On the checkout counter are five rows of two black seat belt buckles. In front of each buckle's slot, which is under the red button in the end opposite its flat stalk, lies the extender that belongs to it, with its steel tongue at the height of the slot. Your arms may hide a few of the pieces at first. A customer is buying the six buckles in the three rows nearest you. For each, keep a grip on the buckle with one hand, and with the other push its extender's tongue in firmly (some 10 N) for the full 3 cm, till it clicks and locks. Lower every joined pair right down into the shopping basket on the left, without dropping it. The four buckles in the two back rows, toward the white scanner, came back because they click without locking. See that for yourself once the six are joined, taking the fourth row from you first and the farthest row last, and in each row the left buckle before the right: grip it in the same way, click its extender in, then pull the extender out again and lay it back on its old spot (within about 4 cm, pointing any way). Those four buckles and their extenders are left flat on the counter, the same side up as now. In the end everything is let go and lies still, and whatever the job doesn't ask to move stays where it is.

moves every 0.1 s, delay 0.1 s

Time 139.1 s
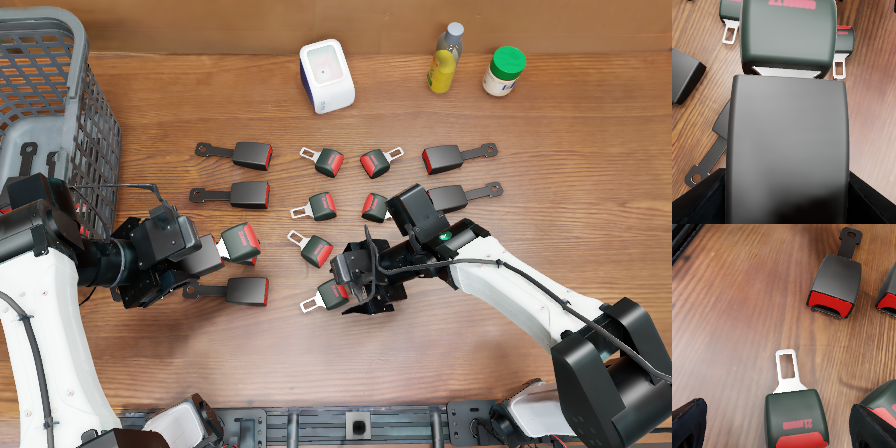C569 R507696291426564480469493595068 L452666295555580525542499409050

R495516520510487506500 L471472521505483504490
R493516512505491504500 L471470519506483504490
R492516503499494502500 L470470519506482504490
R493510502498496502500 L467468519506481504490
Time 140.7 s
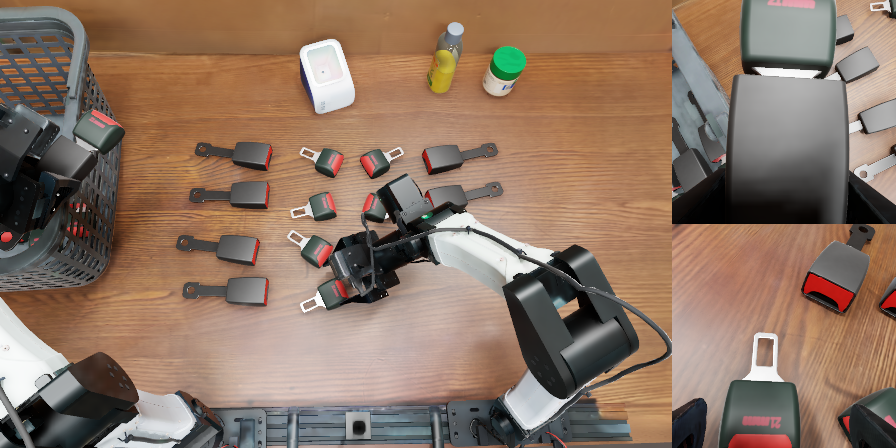C569 R506705296425561474458487590068 L414641317523579557587509451050

L452481516506487505490
L461484512505489505490
L461488511504489505490
L459489512504488505490
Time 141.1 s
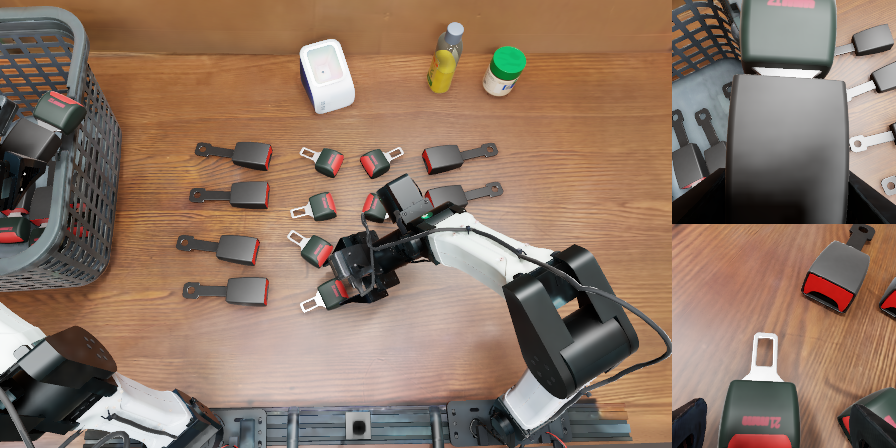C569 R505705296425561474458487590068 L403640322517578560592510461050

L452489514504487505490
L461491509503488505490
L462497509502489506490
L462499511502489507490
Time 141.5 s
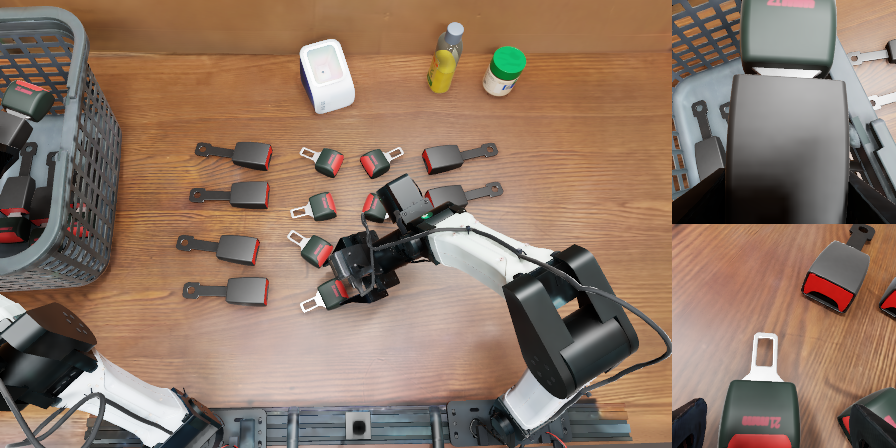C569 R505705296425561474458487590068 L392641326512578561595508470050

L456501514502488507490
L462500510501490507490
L467508507500490506490
L471513506499490506490
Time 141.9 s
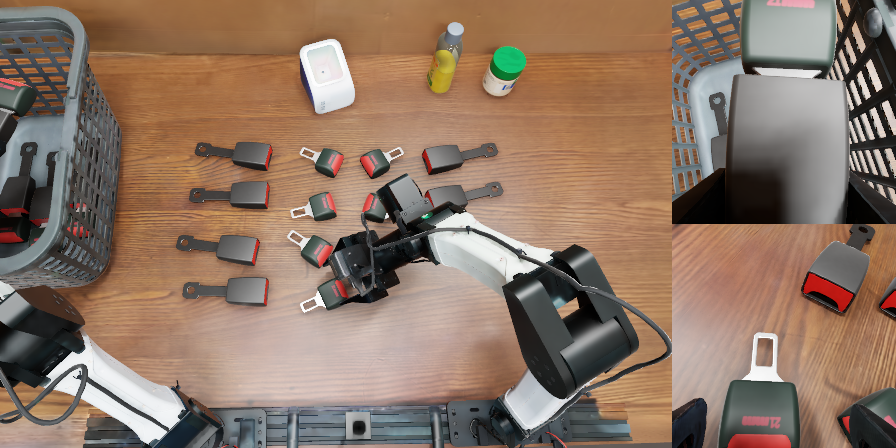C569 R505705296425561474458487590068 L383647331507579560597508477050

L472520506498489504490
L479514501497491503490
L478517505498490505490
L475522510500490507490
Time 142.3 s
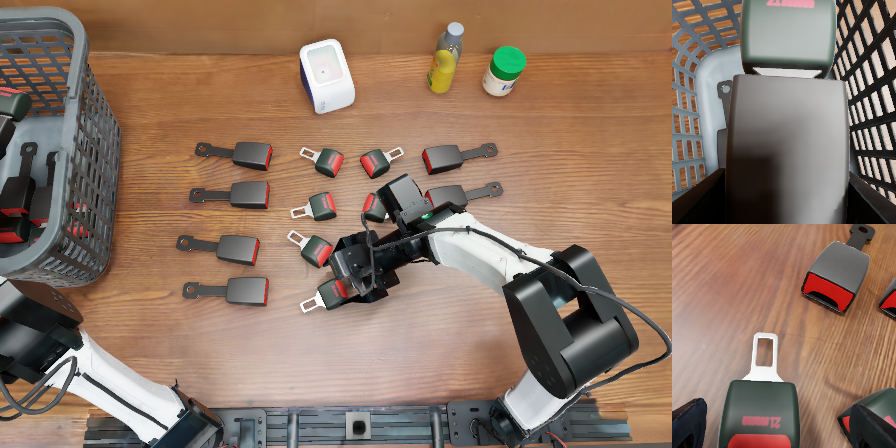C569 R505705296425561474458487590068 L378655334504581558598507484050

L473527510499488508490
L480513503499489507490
L482509503500490508490
L481511506501491508490
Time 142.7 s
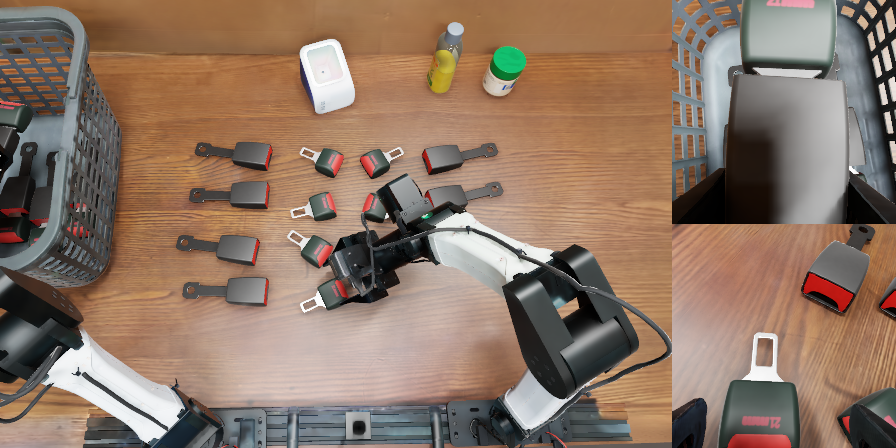C569 R505705296425561474458487590068 L371668337498583556599507493050

L479518506500490507490
L482510503500492507490
L481515505500492506490
L481524506500491506490
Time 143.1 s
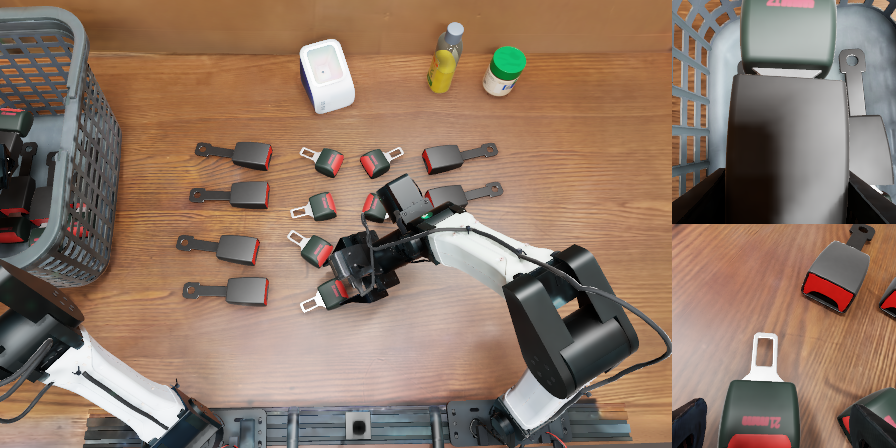C569 R505705296425561474458487590068 L368676339493583556600509499050

L479532508499491505490
L484525503498492504490
L488525501497494503490
L489524501497496502490
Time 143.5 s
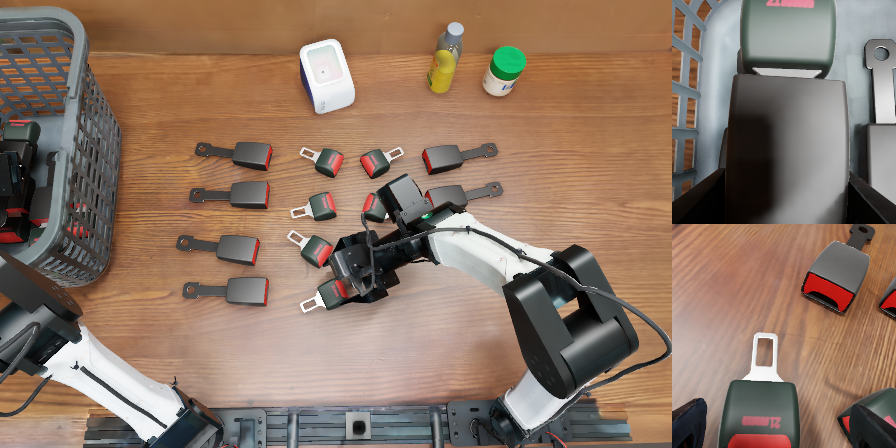C569 R505705296425561474458487590068 L366689341492584554600507504050

L489517502498497503490
L491518502497498502490
L492515501498498502490
L491507502499498504490
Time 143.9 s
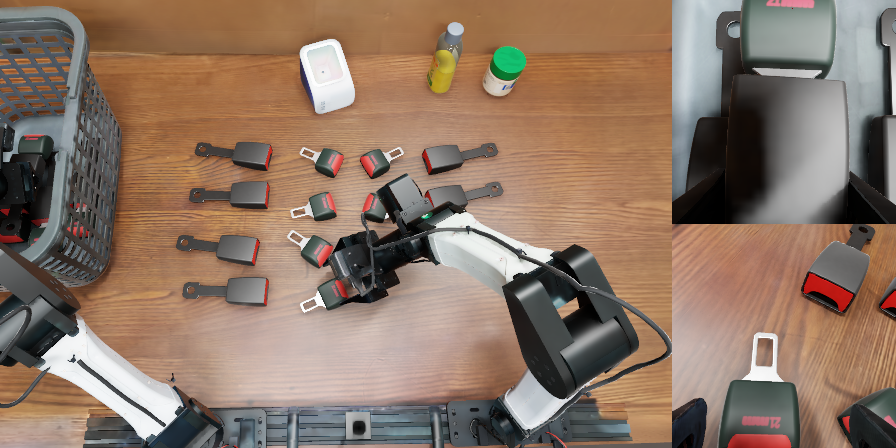C569 R505705296425561474458487590068 L366699341496587549600502505050

L491504500499498504490
L492503498498498505490
L492505497498498505490
L492506497497498504490
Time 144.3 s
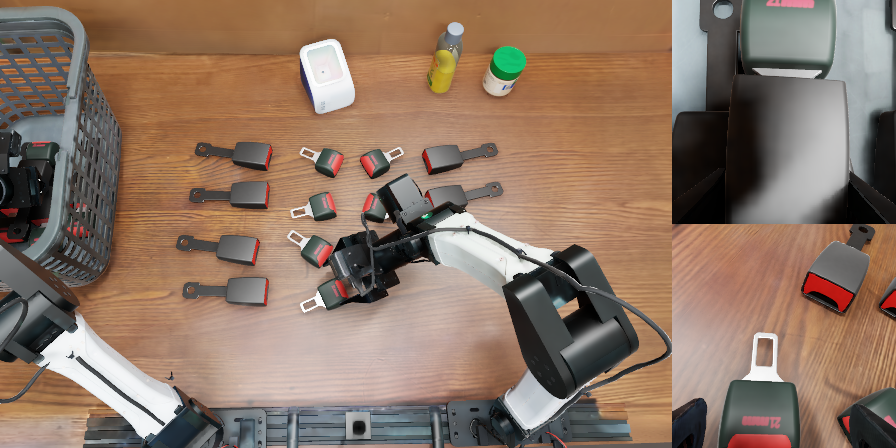C569 R505705296425561474458487590068 L367703340498588547600500505050

L491505497497498505490
L491506497497498505490
L491508495496497505490
L491511494496497504490
L491513494495497504490
L491513494495497504490
L491512494495497504490
L490512493495497504490
L490512493495497504490
L491512493495497504490
L491511493495497504490
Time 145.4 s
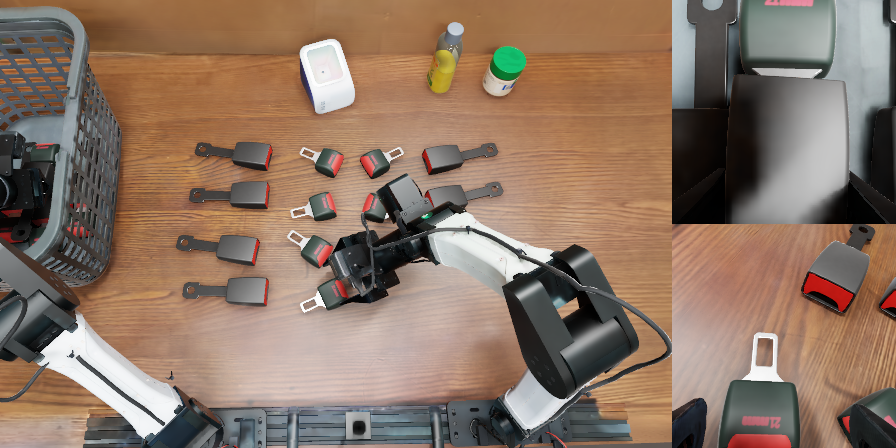C569 R505705296425561474458487590068 L367704341499588547600499505050

L493511493495497503490
L495510493496498502490
L496510493496498501490
L496510492496499501490
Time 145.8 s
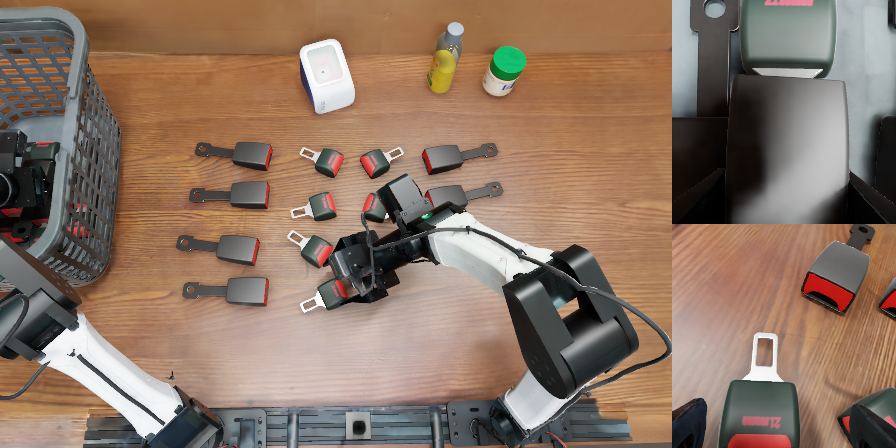C569 R505705296425561474458487590068 L367705342497588547600501505050

L496509492496499501490
L496509492496499501490
L497494495499499502514
R499500500 L497479497502500504511
L498468500504501505508
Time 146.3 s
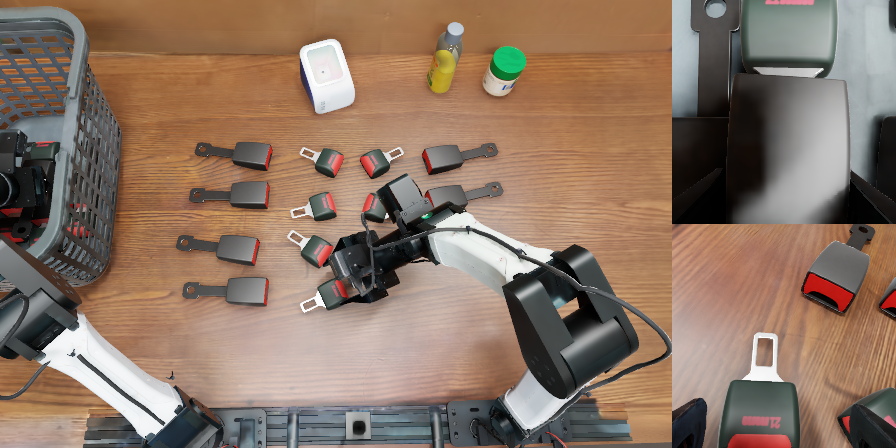C569 R505705296425561474458487590068 L367705341496589546600502505056

L499468500505501504500
L500469501505501504500
L500454501507501506500
L500439502510501508500
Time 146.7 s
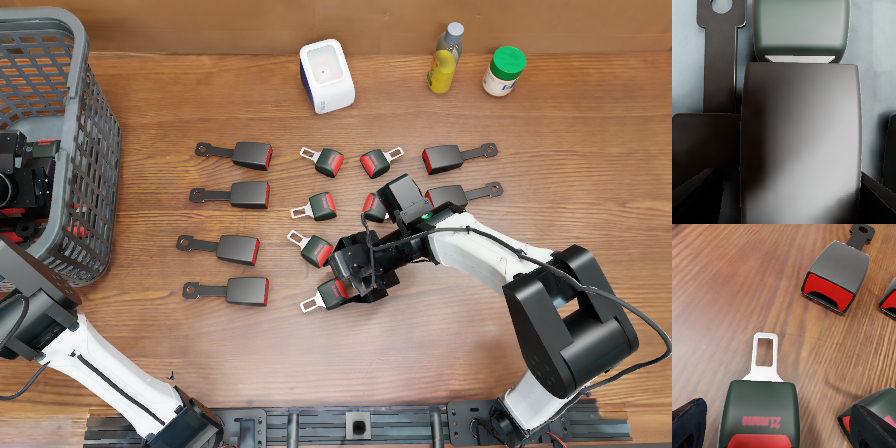C569 R505705296425561474458487590068 L366705341495589545600503506060

L499434503511501509500
L501424504512504509500
L504419504512506508500
L504429505511506506500
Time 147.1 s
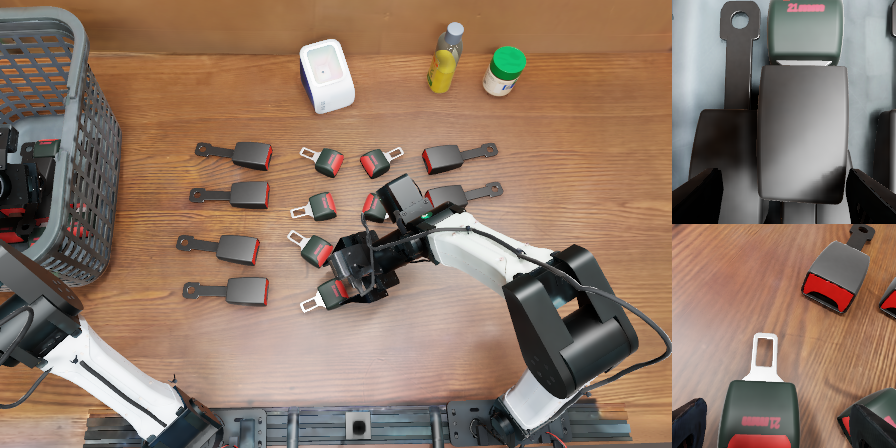C569 R505705296425561473458487590068 L366697340491588547600507506060

L503425508513508507500
L509422503512511506500
L514416500513513506500
L511425502513511507500
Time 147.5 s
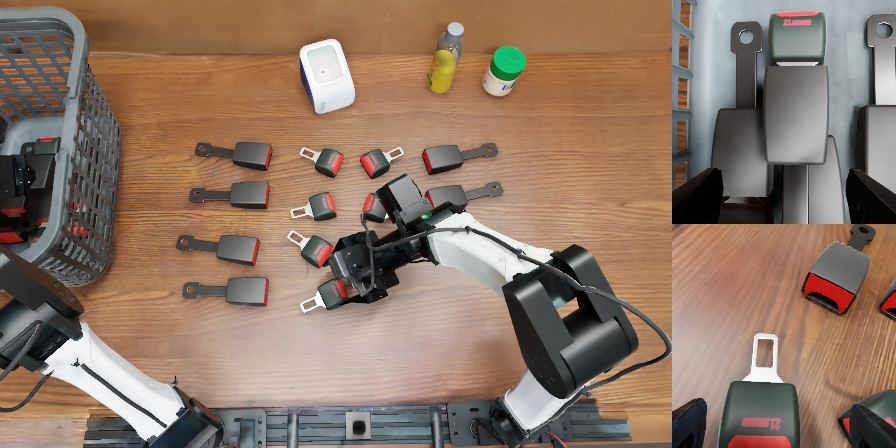C569 R505705296425561473457487590068 L367687339492588547600508503060

L513423501514512507500
L513436501512511505500
L516432499512513505500
L520425496513515505500
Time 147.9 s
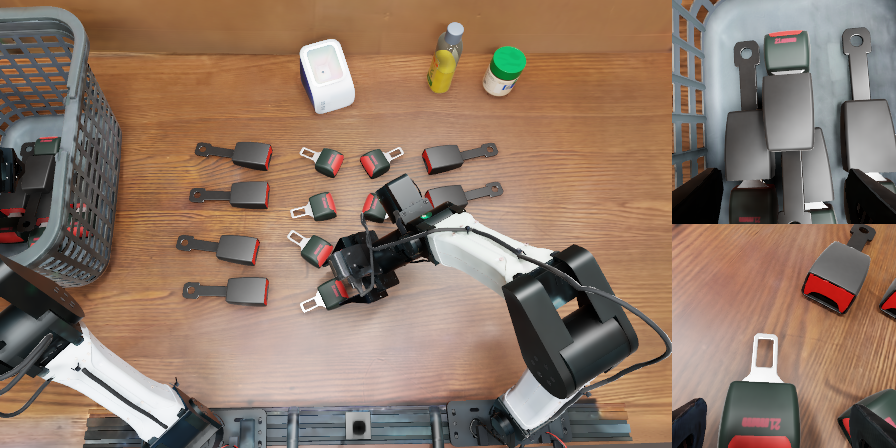C569 R505705296425561473457487590068 L369678338493587549600509497060

L517431499513513505500
L519429499514514506500
L518440499512512505500
L524436497513515505500
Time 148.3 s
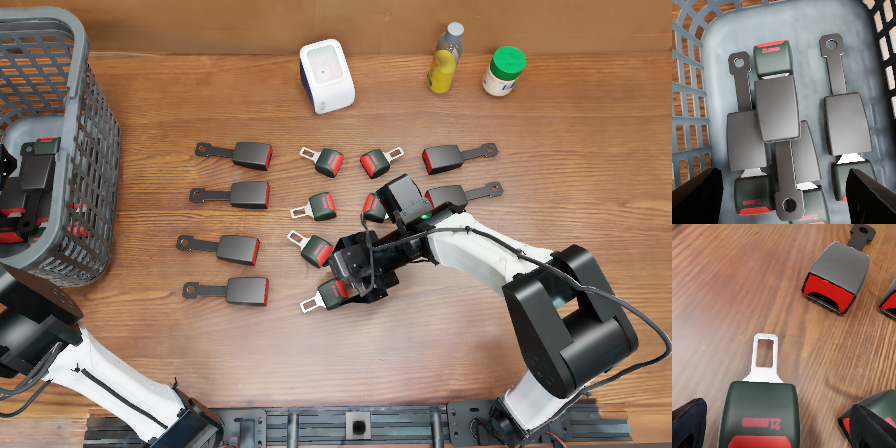C569 R505705296425561473457487590068 L372668336497586551599510489060

L530435494512518504500
L530435494513518504500
L530436495515517505500
L533444492513516504500
